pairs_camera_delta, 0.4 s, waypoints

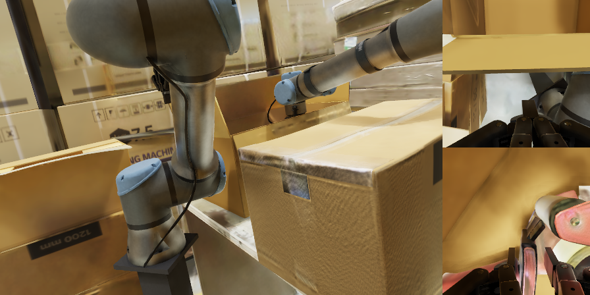R 304 43 1103, 17 96 21, -94 10 33, 32. L -165 -147 902, 18 96 20, 55 7 -83, 1. Camera 389, -18 -96 -20

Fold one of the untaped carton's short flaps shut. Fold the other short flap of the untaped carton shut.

R: position x=-24 y=-153 z=-30 rotation rx=+4.0 ry=-1.5 rz=+1.9 grip=+1 | L: grip=-1
